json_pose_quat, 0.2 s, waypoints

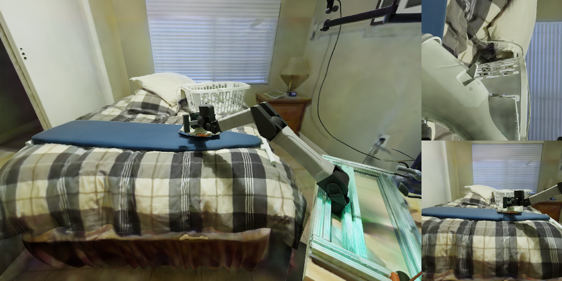R 680 -209 246, 83 -54 -11, 9 -7 99, 26. Camera 129 558 572, 48 -75 -46, -84 -54 1
{"arm": {"position": [0.680, -0.209, 0.246], "rotation": [0.583, 0.659, 0.351, 0.321], "gripper": 0.026}}

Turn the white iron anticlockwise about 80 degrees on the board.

{"arm": {"position": [0.674, -0.213, 0.256], "rotation": [0.542, 0.608, 0.429, 0.390], "gripper": 0.000}}
